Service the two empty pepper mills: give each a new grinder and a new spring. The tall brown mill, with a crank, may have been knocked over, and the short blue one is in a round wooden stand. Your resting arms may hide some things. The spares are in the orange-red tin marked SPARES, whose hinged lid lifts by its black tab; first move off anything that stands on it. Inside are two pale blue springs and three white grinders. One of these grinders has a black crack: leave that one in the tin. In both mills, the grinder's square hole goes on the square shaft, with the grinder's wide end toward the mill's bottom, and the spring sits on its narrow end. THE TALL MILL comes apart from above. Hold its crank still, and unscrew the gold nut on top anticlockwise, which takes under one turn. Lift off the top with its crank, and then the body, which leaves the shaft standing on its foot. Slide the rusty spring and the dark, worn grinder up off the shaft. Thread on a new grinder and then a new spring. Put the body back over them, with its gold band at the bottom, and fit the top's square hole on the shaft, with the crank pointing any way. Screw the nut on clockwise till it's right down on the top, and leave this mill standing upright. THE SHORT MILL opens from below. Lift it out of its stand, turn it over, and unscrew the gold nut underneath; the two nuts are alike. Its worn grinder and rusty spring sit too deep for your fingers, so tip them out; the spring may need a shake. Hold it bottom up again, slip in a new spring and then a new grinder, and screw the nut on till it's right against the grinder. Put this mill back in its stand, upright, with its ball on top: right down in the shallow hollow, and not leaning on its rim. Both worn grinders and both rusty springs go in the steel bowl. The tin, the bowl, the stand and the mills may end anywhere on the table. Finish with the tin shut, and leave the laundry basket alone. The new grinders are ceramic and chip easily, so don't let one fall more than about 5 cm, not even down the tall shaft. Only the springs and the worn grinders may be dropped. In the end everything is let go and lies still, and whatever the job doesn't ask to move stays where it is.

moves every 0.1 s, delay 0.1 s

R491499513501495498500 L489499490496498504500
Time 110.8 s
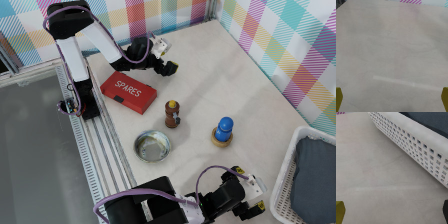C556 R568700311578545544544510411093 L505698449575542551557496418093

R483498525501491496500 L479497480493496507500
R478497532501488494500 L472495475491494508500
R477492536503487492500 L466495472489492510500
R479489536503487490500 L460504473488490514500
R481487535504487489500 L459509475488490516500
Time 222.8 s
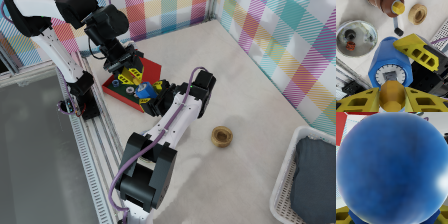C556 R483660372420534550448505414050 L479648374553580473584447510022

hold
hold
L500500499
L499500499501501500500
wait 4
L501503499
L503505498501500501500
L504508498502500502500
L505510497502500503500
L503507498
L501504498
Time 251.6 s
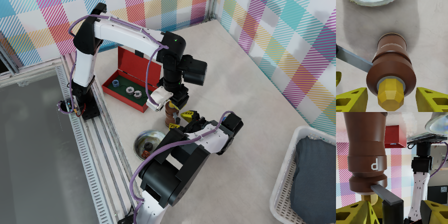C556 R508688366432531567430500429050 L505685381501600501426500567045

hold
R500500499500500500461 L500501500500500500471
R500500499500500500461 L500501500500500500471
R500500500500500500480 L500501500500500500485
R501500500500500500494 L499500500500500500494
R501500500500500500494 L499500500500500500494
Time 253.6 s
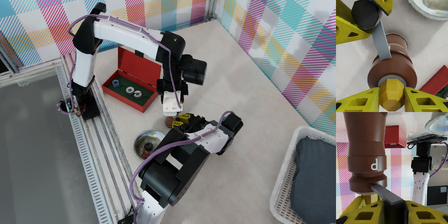C556 R508688366432531567430500429018 L505685381502600500400502491022

L497499500499437501500
L497499500499437501500
L497499500499437502500
L497499500499437502500
L497499500499436502500
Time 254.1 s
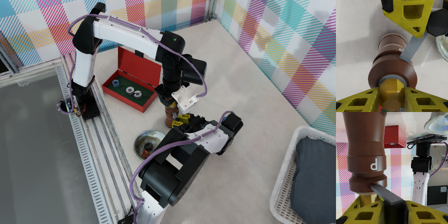C556 R508688366432531566430500429018 L505685380502600500436501423022

L497499499499436502500
L497499499499436502500
L497499499499437502500
L497499499499437502500
L497499499499437502500
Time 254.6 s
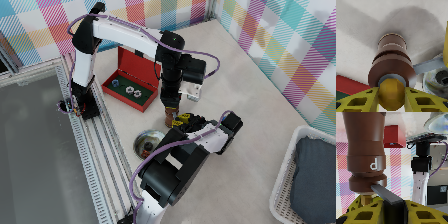C556 R508688366432531566430500429018 L505685380502600500496500400022

L497499498499437502500
L497499498499437502500
L498499498499437502500
L498499498499437502500
L498499498499437502500
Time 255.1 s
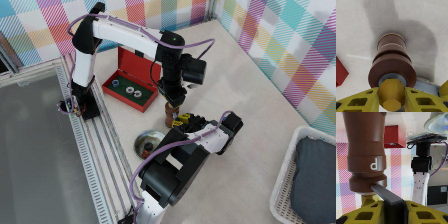C556 R508688366432531566430500429018 L505684380502600500563499423022

L498499498499437502500
L499498498499437502500
L499499498499454502500
L499499498499470502500
L498495499499484500500
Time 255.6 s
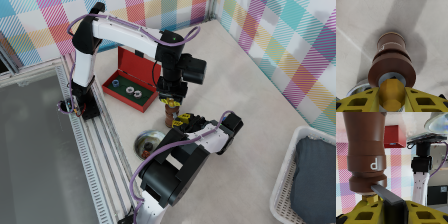C556 R508687366432531566430500429018 L505684380502600500598498480022

L498491499499490499500
L498488499499494498500
L498484499498496497500
L498484499498497497500
L498486499499497497500
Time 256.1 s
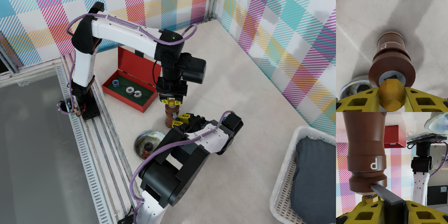C556 R508687366432531566430500429018 L505683380504600500599496485022

L498490499499497498500
L499492499500497499500
L499493500500497499500
L499494500500497499500
L500494500
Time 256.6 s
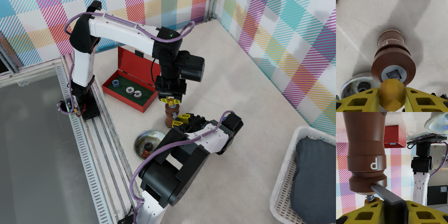C556 R508687366432531566430500429018 L504682379504600499599496486022

L501494500
L501495500
L501498500
hold
hold
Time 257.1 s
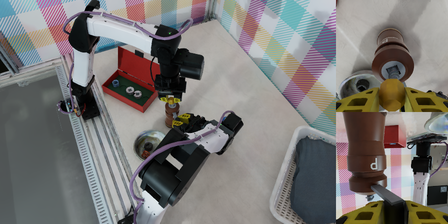C556 R508688366432531566430500429018 L504680379506600499599494488022

hold
R500500500500500500532 L505492511500501501500
R500500500500500500532 L509483522
R500500500500500500519 L510480526500502502500
L511496537501503505500
L510515541502504508500
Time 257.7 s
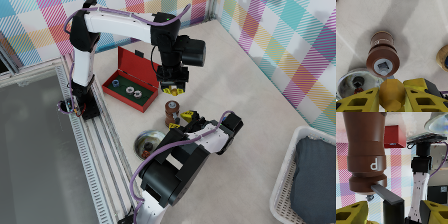C556 R508688366432531566430500429049 L508669385512599498599488490022

L513527543502505510500
L512528531502506509500
R501499498 L514533527501506507500
R503499496 L513538526500506506500
R504498495 L516545531500505506500
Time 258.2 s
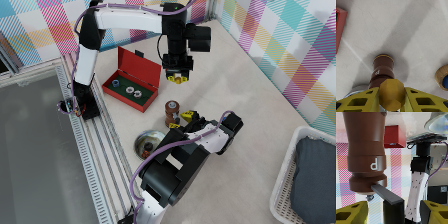C556 R508687366432531566430500428049 L511673397506600499599494488022

R504498495 L515544527500504505500
R503499493 L515551523500504505500
R503500491497500502500 L515554518500505504500
R503500490497500503500 L516560520500505503500
R502500491497500503500 L515553518500504503500
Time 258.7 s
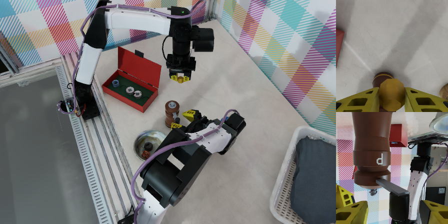C556 R510686366433531567431504428049 L514683405503600500599497486022

R503499489497500503500 L513555517499503502500
R504498487497500503500 L513557514499503502500
R506497485497500503500 L511565514499503502500
R504498487496500503500 L510557512500503502500
R503499479496498499500 L508553510500503502500
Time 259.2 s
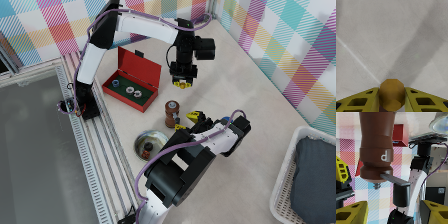C556 R513685364433531567430505428049 L516698410501600500599499485022

R504501470496496494500 L508549508
R502504463495494487500 L506549508
R499509459494492482500 L503550508499501503500
R492511459493490478500 L501542507499501503500
R487508458494488476500 L501533507
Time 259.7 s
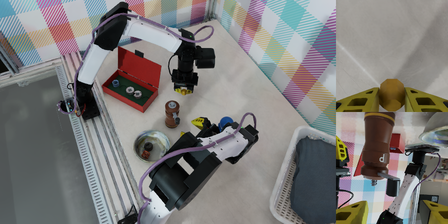C556 R517686356435539565434514426049 L518708410502600500599498484022

R484505457495488474500 L500526506
R485505458495489474500 L498525506499501503500
R484507460494489473500 L497525506499501503500
R485510462494489473500 L497525506499501504500
R486511465495489471500 L496522505500501504500
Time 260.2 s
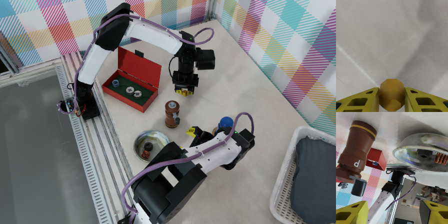C556 R513688345442558557450531419049 L519711411503600500599497484022

R486512469496489470500 L498514503
R485512472497489470500 L499505500
R484512475497489469500
R485512477497489469500
R486513479497490469500
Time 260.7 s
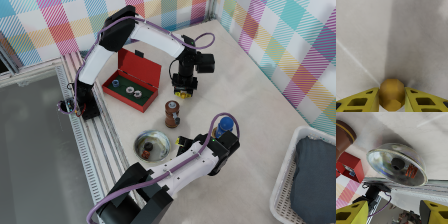C556 R505690335456574550472542414049 L518715412499600499599500483022

R486513481498491469487
R486513482498492469487
R495510487498496476492
R498509490498498478500
R500509492498500479500
